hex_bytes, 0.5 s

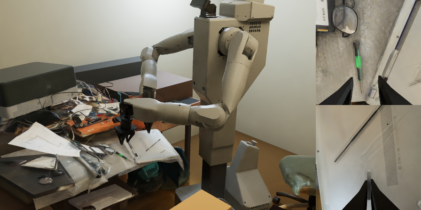R -54 831 1830, 4 92 -39, -97 -5 -22, 5. L -178 805 1635, -12 98 16, 80 -1 60, 37. Camera 896, 0 34 94, 100 0 0

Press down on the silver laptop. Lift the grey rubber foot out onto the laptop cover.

77F7ED88F80F7E1802F827CE71D8D78217DE7988D5
